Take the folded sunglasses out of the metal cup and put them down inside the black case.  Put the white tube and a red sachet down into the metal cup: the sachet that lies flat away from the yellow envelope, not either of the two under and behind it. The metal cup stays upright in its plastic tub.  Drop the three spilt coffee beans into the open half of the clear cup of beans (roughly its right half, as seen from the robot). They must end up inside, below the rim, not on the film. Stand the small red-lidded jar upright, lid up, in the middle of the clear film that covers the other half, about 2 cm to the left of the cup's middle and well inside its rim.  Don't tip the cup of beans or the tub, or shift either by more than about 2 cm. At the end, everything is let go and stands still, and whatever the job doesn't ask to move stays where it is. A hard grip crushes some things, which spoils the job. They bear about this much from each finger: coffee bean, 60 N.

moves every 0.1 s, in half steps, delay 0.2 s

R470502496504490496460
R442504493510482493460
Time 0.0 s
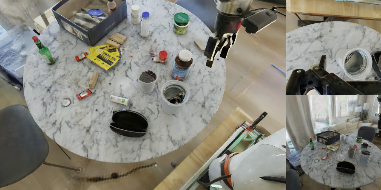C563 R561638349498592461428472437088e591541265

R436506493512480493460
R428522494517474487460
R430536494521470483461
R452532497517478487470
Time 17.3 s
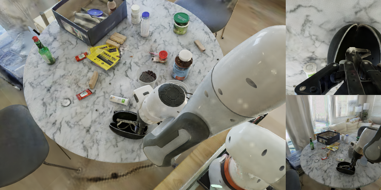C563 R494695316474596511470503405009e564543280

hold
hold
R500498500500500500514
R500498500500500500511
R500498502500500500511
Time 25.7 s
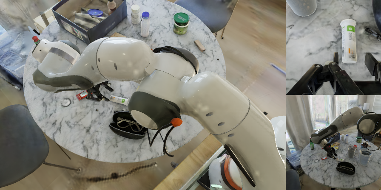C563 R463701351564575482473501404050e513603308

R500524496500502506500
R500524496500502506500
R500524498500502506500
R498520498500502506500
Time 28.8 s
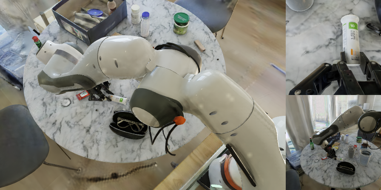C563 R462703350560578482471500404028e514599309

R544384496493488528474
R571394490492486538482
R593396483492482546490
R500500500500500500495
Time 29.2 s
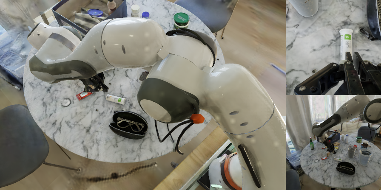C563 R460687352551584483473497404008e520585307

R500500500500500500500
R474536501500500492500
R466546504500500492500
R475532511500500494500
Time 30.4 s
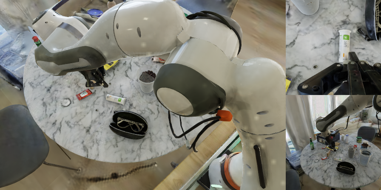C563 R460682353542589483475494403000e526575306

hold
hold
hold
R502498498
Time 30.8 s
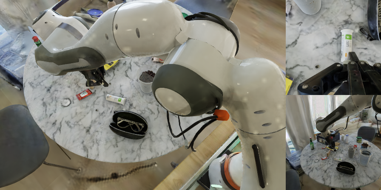C563 R461682354543589484475494403000e525577306

R494526498501500490540
R488554499501500482540
R484556499501500482540
R474578503501502478538
R470586504501504474529
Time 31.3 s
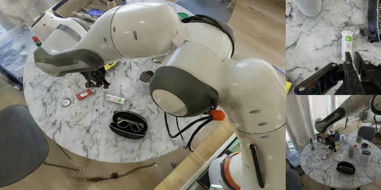C563 R461684353547587483475495403016e523580307

R472568507501504480520
R467574510503504480511
R467570510503504480500
R469560512505504484500
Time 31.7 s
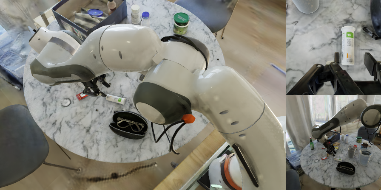C563 R459695352557580483475497403049e516596308

R469552510505504488500
R473548511504504496500e486670491
R475540513506502502500
R479522511504502504500
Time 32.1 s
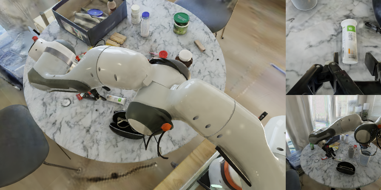C563 R458703352565574481473499404050e510616308

R492520508
R498520504
R502522502
R502522500
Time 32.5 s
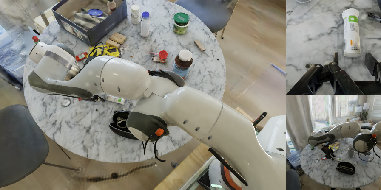C563 R457707353564574482472501404050e510628308

R504522500e498450502
R506522500e498438502
R504518498e498436504
R504522498
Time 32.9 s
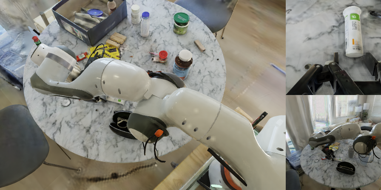C563 R457709353565574483473502404050e510630307

R506524498
R506524498
R506524498
R506524498
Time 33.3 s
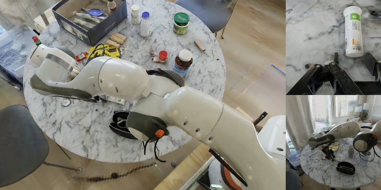C563 R457709353565574483473502404050e510626307

R506524498
R506524498498502504460
R506524498498502504460
R506524498498502504460
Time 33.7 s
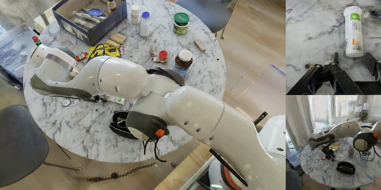C563 R457709353565574484474502404049e510625307

R506526498500504504462
R506526498498504502472
R506526498498504502472
R504526496498502502472e502494504
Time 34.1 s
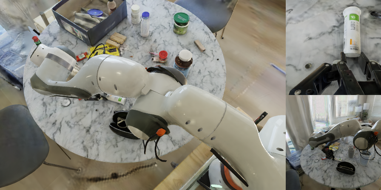C563 R457709353565574484474502404028e509623307

R504526494
R504526494
R504526494
R504526494
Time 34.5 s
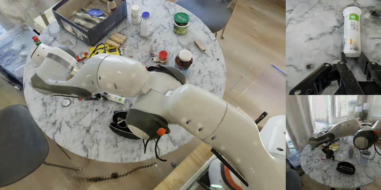C563 R458709353565575484473502404028e510622308

R504526494
R504526494
R504526494
R504526494
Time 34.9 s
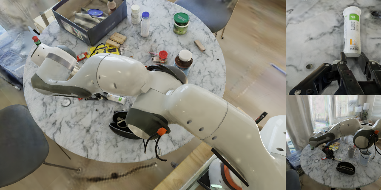C563 R458709353564575484474502404028e510621308

R504526494
R504526494
R504526494
R504526494
R504526494498504502516
R504526494498504502516
R504526494498504502516
R503526490498502502509
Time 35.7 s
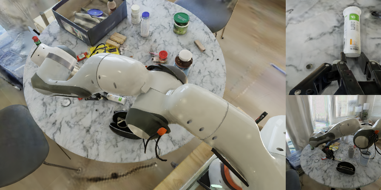C563 R458709354564575484474502404031e510621308

R499524484
R499524482e498508498
R499524482e498510498
R499524482e498512498
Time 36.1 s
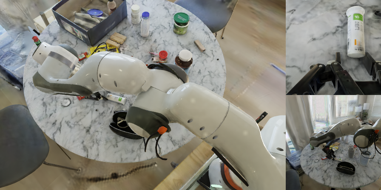C563 R458709355564575484473502404044e510620308

R499524482e498514498
R499524482e498514498
R499524482e498516498
R505520480496504502500e502486502
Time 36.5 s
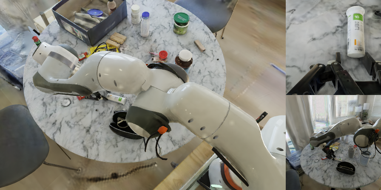C563 R458709355564575484473502404044e510619308

R509518478496506502500e504466504
R515514477496508504500
R519514475494510504500
R525514473494512504500
R530514472494512502500
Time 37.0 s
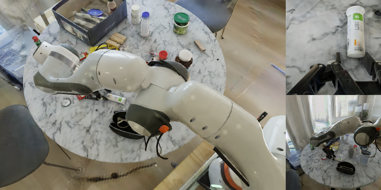C563 R458709355562576483472502404044e510616308

R526514471494510502500
R519514473494506500500
R513514473494504500500
R509514474494504500500
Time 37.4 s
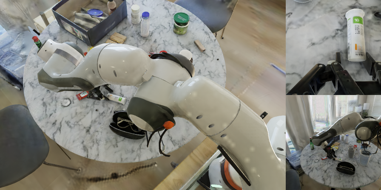C563 R461709355560577481468501405044e512610309

R507514476494504500460
R505514476494504500460
R505514478496504500460
R509516486496502498469
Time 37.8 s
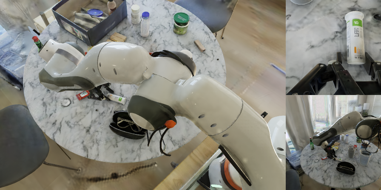C563 R461709354560577480468500405036e512608309

R507512486496502498471
R507512486496502498471
R507512486496502498471
R507512486
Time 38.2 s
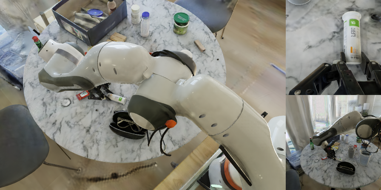C563 R461709353560577479468500405029e512608309

R507512486
R507512486
R507512486
R507512486
R507512486
R507512486
R507512486
R507512486
R507512486
R507512486
R507512486
R507490486
R507468486
R509432488
R509396488
R525358487
R543334482
R543366480
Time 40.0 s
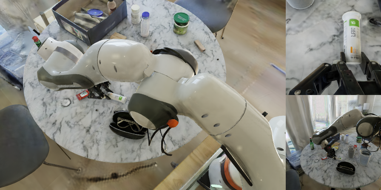C563 R462704353560577479467500405029e513604309

R561370475496498506490
R578376470493494516490
R590380469492490530490
R596380465492486544490
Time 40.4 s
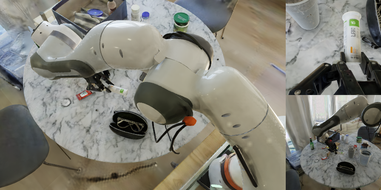C563 R466686353558578479466500406029e519588307

R600386461491482550490
R607398452491480552490
R611420442491478550490
R605432443495476552490
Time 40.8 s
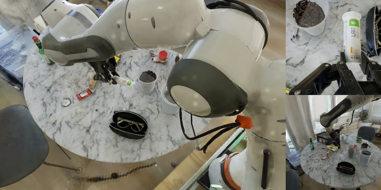C563 R474671354542589481471493404029e534565301

R593434453499476554490
R584428460503476556490
R580424466505474556490
R578424470507474556490
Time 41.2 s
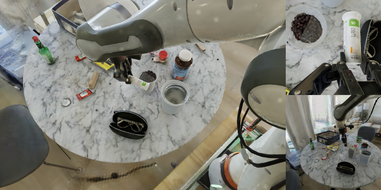C563 R488663349521596481481485403029e556548289

R577426474509474557490
R577426476511474557490
R579428476513474557490
R581430476515474557490
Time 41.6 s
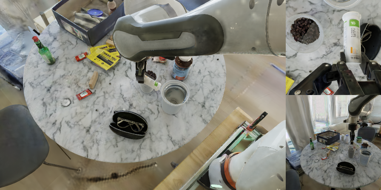C563 R499655346497599484494483402029e574542274

R557442481514480543490
R557448481514480541490
R559450481516480541490
R549456489514482537490
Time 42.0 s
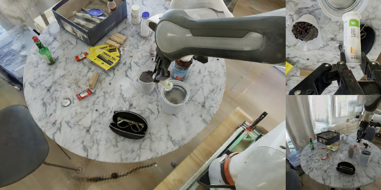C563 R512649343475596487505487401029e591542260

R553472491514484533490
R546484492515486529490
R542494496513486525490
R530492500511488521490
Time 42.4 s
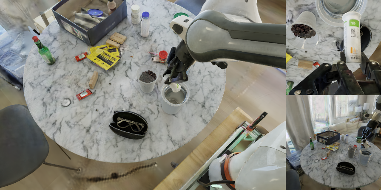C563 R520648340462592489511493401029e602545251

R518494507509490515490
R505494510509492511490
R499496514508492508490
R499494516508492506490
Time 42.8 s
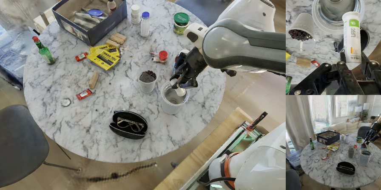C563 R526652338456589490513495401029e608548247

R499494520508492506490
R497492522506492506490
R497494522506492506490
R495492522506492504490
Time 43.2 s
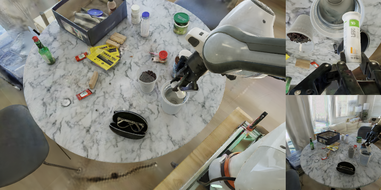C563 R527655337455589491514496401029e608548247

R495490524506492504490
R493484524506492504490
R491480524506492504490
R491478524506492504490
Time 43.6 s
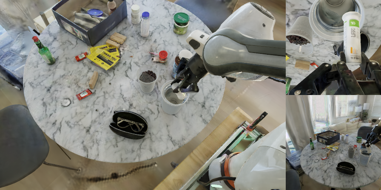C563 R527657337455589491514497401029e608548247

R491478524506492504490
R491480524504494504490
R493482520
R493490512
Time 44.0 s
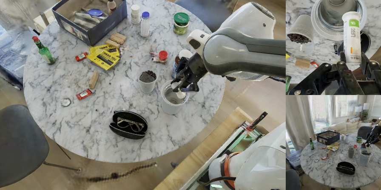C563 R527656338454588492515499401029e608548248

R496496504
R498500496
R500502494
R500500492
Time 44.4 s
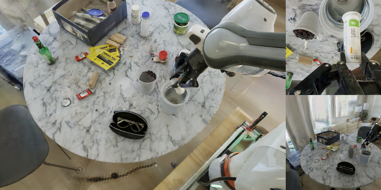C563 R526654340453588493516501401029e607547249

R500498494
R500498496
hold
hold
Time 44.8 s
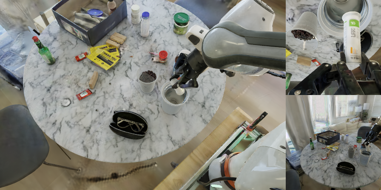C563 R526654340453588491517499401029e607547250

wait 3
R500520502502500500490
R502542506504498498490
R502566508
R503586512
R505596510
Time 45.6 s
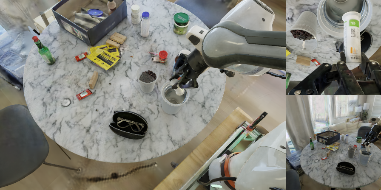C563 R526656340453588491518499402029e607547251

R509598511
R509576511
R510568509
R510560509
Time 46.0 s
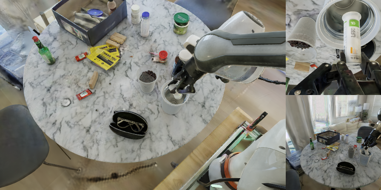C563 R526666340452587490518499402029e603544259

R510550507
R510548507
R510546505
R510542505
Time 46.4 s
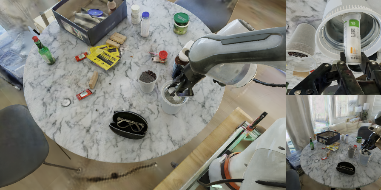C563 R527673341452587490518499402029e600543265

R510538505504500496490
R512536505504500496490
R512534505504500496490
R510532507504500494490e467496522
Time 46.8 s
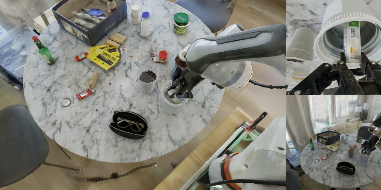C563 R527677341452587490518499402029e597542269

R510532507506500494490e465496522
R510528509506500494490
R508522508506500494490
R506516508506500492490
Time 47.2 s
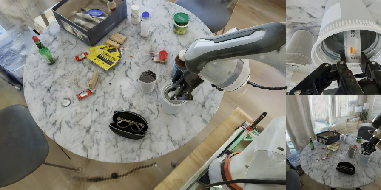C563 R527680341451587490518498402029e595542272

R506512508506500492490
R504510508506500494490
R504510508504500494490
R504510506504500494490
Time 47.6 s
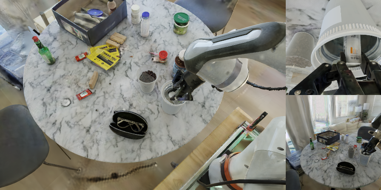C563 R528681341452587490518499402029e594542272

R504508502
R502504502
hold
hold
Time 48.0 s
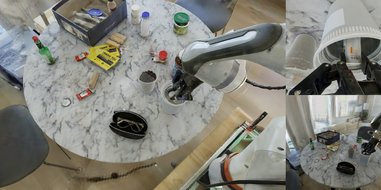C563 R528682342454588492518500402029e592542273

hold
hold
R500498500500500502514
R500498500500500502509
R500498500500500502509
